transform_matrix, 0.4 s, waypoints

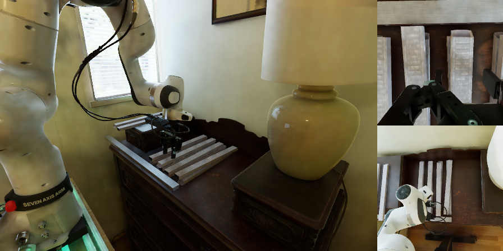R 447 47 45, -17 -2 -99, 0 100 -2, 59. Camera 5 -563 463, 64 69 -35, 73 -68 -1
matrix: -0.986 0.003 -0.167 0.447 0.005 1.000 -0.015 0.047 0.166 -0.016 -0.986 0.045; gripper: 0.059

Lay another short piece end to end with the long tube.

matrix: -0.985 0.010 -0.174 0.449 0.010 1.000 -0.003 0.050 0.174 -0.005 -0.985 0.021; gripper: 0.058
